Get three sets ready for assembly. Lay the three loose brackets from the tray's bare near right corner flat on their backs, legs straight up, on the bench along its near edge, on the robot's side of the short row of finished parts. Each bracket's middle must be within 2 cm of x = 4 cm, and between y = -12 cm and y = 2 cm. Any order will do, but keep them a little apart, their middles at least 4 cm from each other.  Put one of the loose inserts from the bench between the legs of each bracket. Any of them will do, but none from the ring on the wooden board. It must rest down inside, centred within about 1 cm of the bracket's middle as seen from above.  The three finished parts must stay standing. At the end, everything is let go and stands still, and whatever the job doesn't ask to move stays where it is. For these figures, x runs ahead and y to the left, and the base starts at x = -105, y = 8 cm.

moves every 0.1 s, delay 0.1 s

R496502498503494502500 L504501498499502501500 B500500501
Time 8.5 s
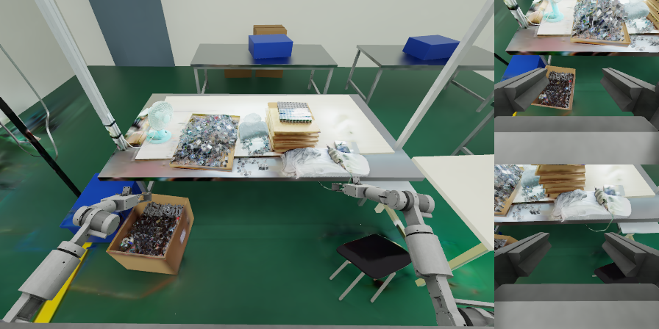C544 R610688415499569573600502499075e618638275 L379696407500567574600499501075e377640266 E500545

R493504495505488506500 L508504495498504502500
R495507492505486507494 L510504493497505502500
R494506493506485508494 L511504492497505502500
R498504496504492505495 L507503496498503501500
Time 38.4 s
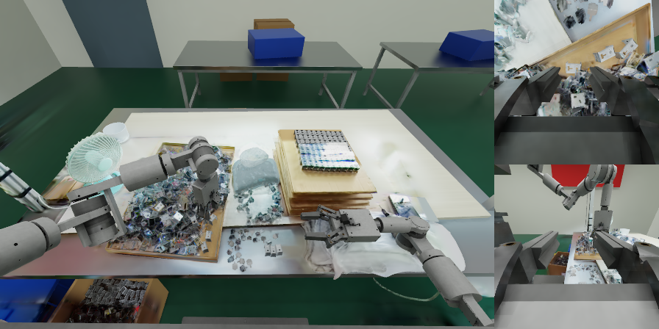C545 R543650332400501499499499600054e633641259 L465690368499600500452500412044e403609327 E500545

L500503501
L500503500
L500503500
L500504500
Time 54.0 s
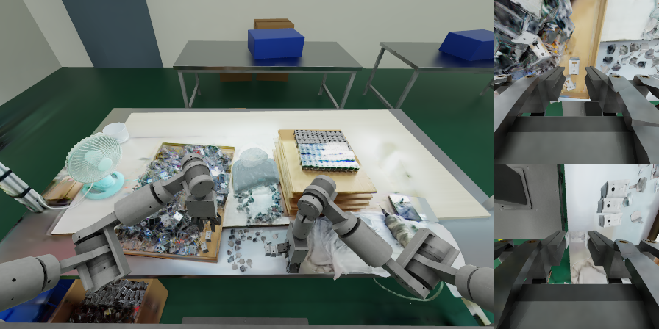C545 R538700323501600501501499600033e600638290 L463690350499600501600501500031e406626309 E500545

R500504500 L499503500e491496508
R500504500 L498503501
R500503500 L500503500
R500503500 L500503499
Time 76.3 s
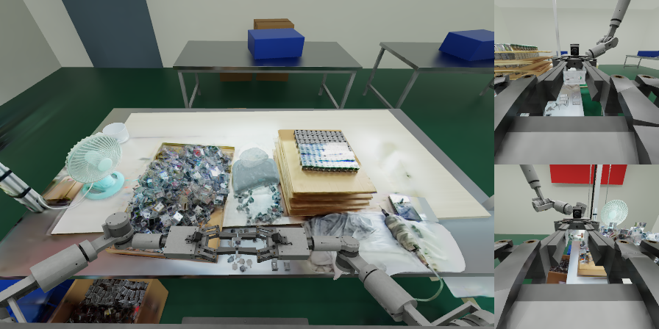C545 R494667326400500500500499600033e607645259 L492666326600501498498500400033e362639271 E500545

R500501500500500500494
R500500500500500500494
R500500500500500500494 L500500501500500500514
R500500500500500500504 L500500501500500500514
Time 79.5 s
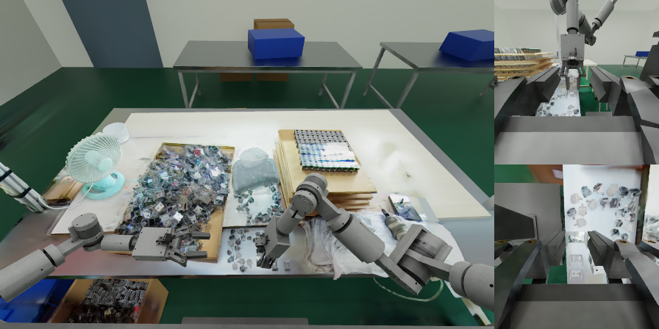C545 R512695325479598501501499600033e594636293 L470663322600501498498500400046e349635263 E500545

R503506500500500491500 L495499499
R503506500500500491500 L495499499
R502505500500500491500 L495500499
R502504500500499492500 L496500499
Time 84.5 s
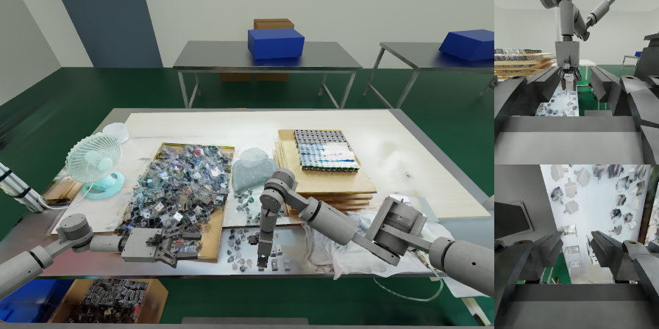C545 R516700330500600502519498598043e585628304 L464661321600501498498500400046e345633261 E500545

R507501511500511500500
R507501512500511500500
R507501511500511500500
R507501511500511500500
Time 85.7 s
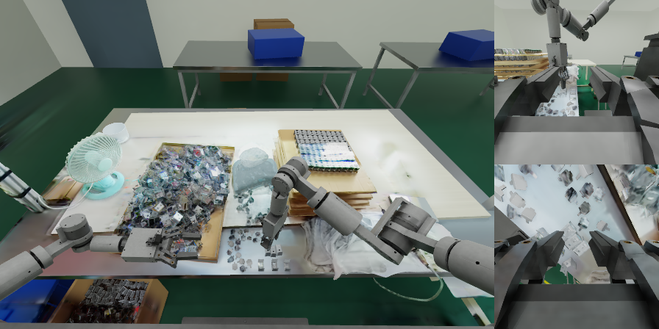C545 R525700343501600501564499577038e588628306 L464661321600501498498500400046e345633260 E500545

R507501512500512500500
R507501511500512500500
R507501511500511500500
R506501511500510500500
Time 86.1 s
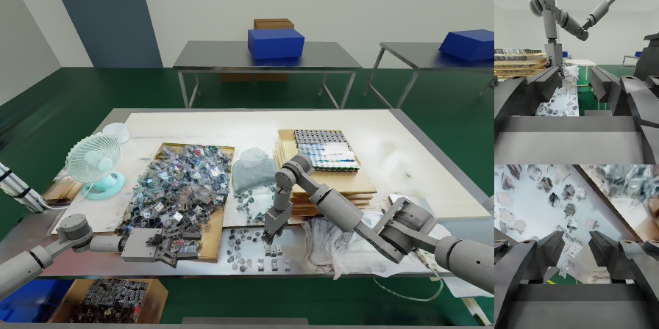C545 R528700347501600501575499566038e588627306 L464661321600501498498500400046e345633260 E500545

R504501507500506500500
R504501506500506500500
R504500507500507500500
R504500508500507500500
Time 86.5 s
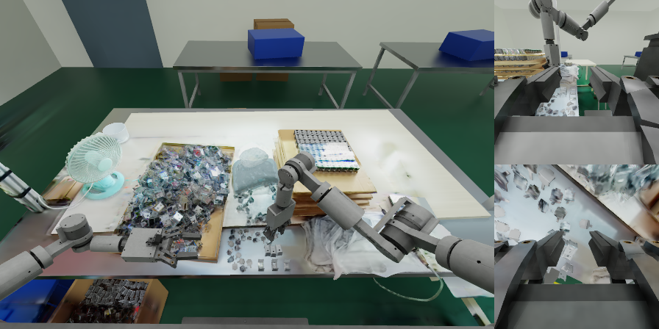C545 R530701350501600500583499556038e589627307 L464661321600501498498500400046e345633260 E500545

R504501507500507500500
R504501506500506500500
R503501506500505501500
R503501506500505501500
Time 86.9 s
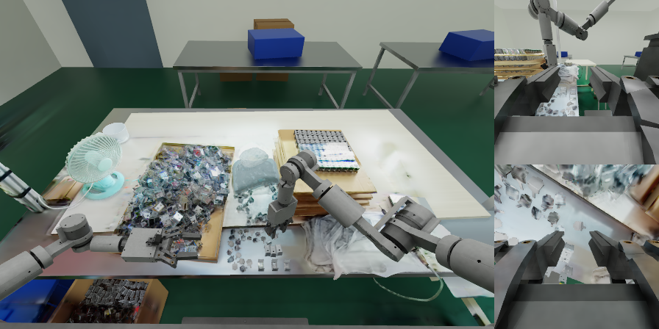C545 R531701352501600500587499549038e589627307 L464661321600501498498500400046e345633260 E500545

R502501503500503500500
R501502502500502500500
R501503502
R502504502500502500500
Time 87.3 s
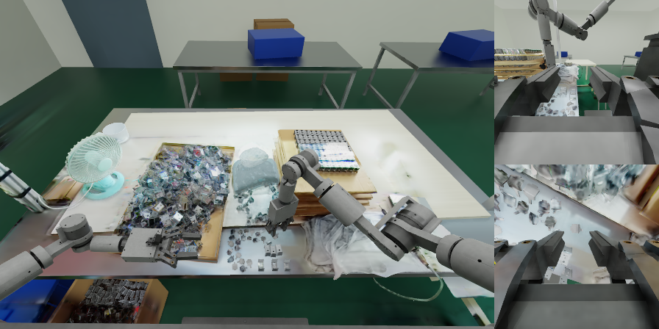C545 R532702354500600500589499545038e589626307 L464661321600501498498500400046e345633261 E500545

R501504502
R501503502500502500500
R501503502
R501502501
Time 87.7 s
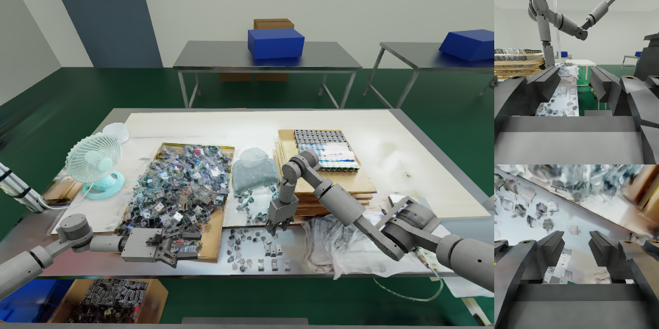C545 R532703355500600500591499542038e589626307 L464661321600501498498500400046e345633261 E500545

R500502500
R500503501
R500504501
R500504500
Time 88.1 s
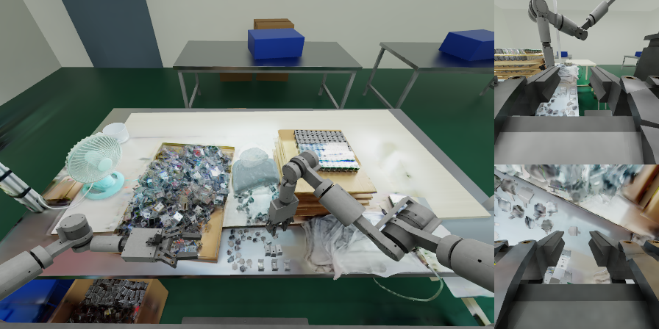C545 R533704355500600500591499542038e589627307 L464661321600501498498500400046e345633260 E500545

R500504500
R500504500
R500503500
R501503500
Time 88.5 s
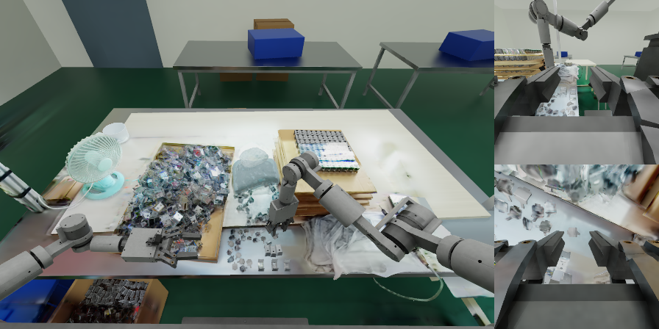C545 R533705356500600500591499541038e589627307 L464661321600501498498500400046e345633261 E500545

hold
hold
hold
hold
R500503501500499500475
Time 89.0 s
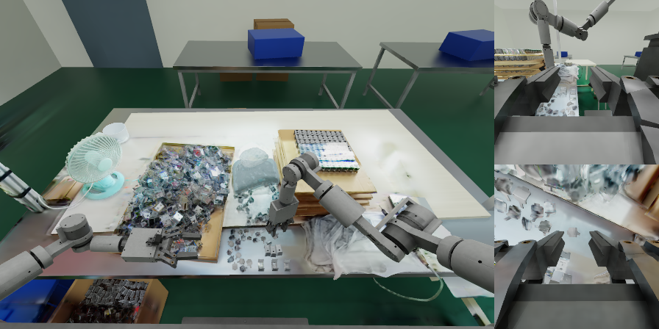C545 R533705356500600500591500542038e589627307 L464661321600501498498500400046e345633261 E500545

R500506501500499500475
R500507501500499500484
R500507501
R500507501
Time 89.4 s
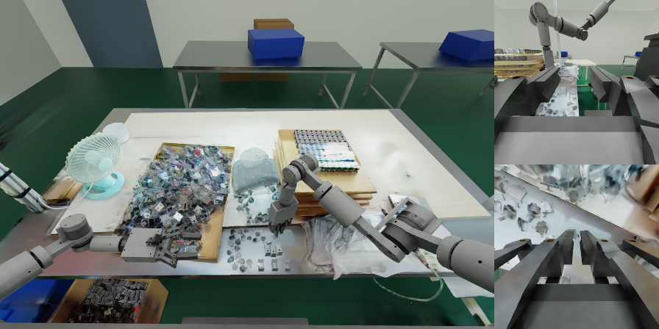C545 R533708356500600500590499543011e589627307 L464661321600501498498500400046e345633261 E500545

R500507500
R500506500
R499506500
R499505500
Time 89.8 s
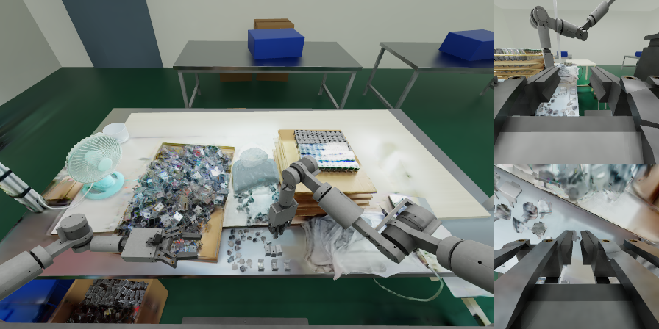C545 R533711356500600500590500543012e589627306 L464661321600501498498500400046e345633261 E500545

R500505500
R500503501500499500495
R500501500500499500495
hold
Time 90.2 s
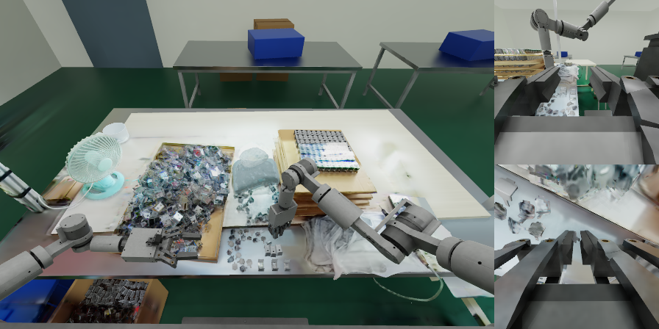C545 R533712356500600500590500543007e589627306 L464661321600501498498500400046e345633261 E500545

hold
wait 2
R500501500500500500496
hold
hold
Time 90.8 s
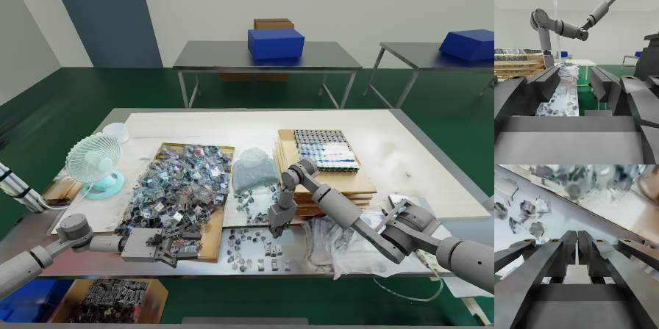C545 R533712356500600500590500544003e589627306 L464661321600501498498500400046e345633261 E500545

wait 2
R500498500
R500495500
R500492501
R500490500
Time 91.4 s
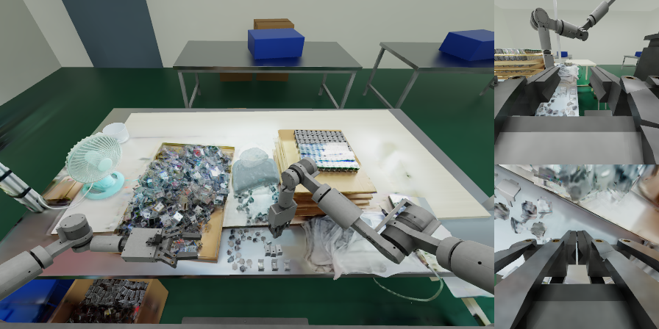C545 R533711356500600500590500544002e589627306 L464661321600501498498500400046e345633261 E500545

R500488500
R500487500
R500487500
R500487500
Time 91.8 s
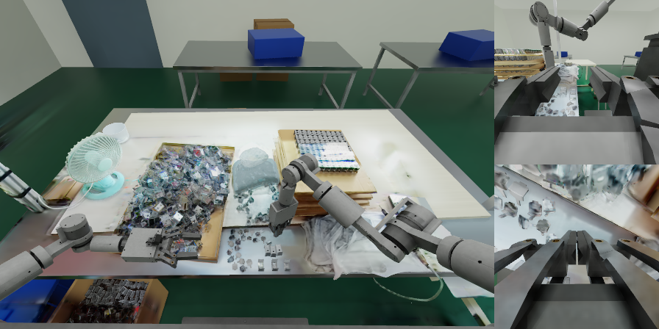C545 R533706355501600500590499544002e589627307 L464661321600501498498500400046e345633261 E500545

R500489497500502500499
R499490494
R499493490500504500499
R498496488500506500499
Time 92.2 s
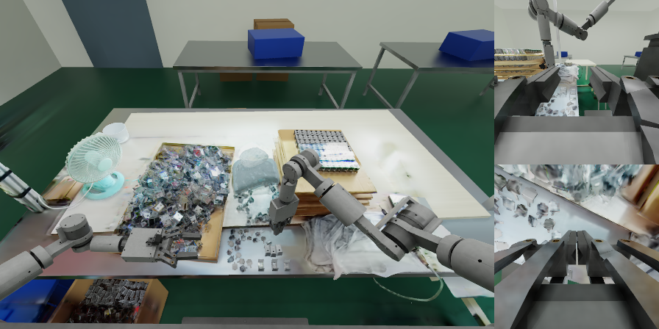C545 R532701354500600501591499542002e590627307 L464661321600501498498500400046e345633261 E500545

R499499487500506500499
R498499486500505500499
R498499486500505500499
R498499487500505500499
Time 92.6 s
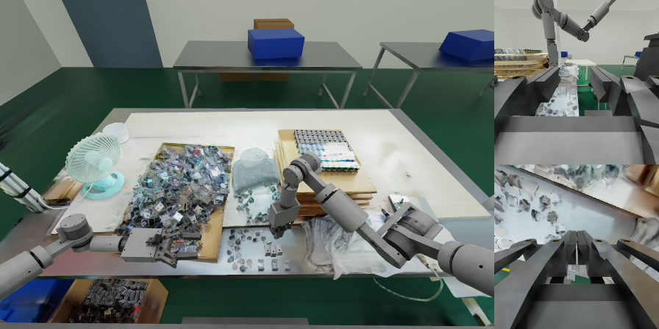C545 R532700348500600501595499533002e590629303 L464661321600501498498500400046e345633261 E500545

R498500487500505500499
R498500487500505500499
R498499486500505500499
R499499486500505500499
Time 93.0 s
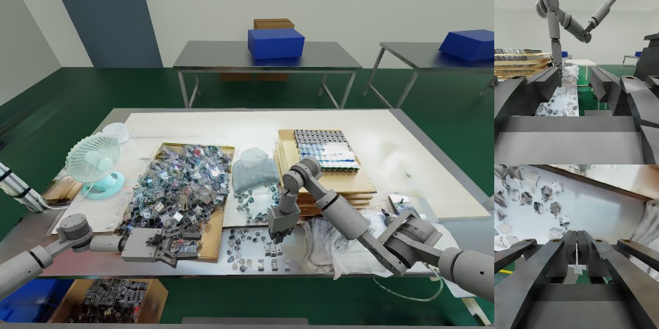C545 R531700343500600501597499526002e589631300 L464661321600501498498500400046e345633261 E500545

R498499487500505500499
R498500487500505500499
R498500487500505500499
R498499486500506500499
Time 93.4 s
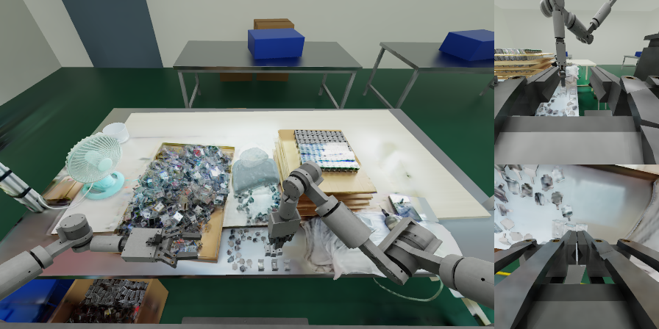C545 R530699338500600501598499519002e589633296 L464661321600501498498500400046e345633260 E500545

R498499486500505500499
R499499487500504500499
R499500493500503500499
R499500493500503500499
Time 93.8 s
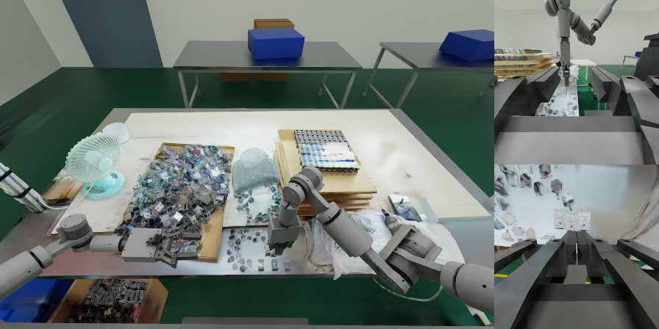C545 R530699333500600501599500512002e588635292 L464661321600501498498500400046e345633260 E500545

R499500492500504500499
R499500491499503500499e502501500
R499499492500503500499e503500501
R499499493500503500499
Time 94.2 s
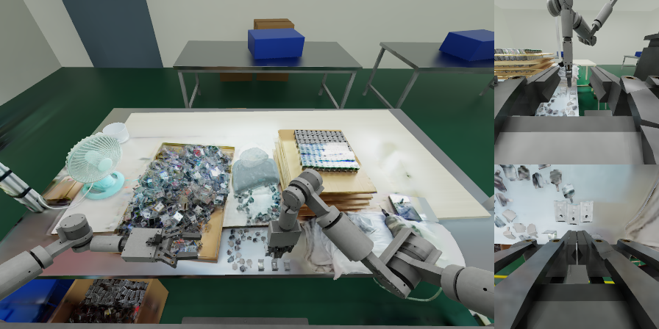C545 R529699329500600501600500505002e588636290 L464661321600501498498500400046e345633261 E500545

R499500493
R499500494500502500499
R499500497
R500502497
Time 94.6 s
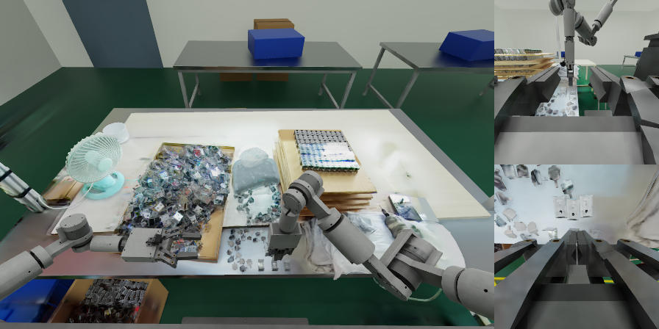C545 R529698327500600501600500503002e588637289 L464661321600501498498500400046e345633260 E500545

R500503497500502500499
R500503497e503500503
R500503497e504500504
R500503497500501499499
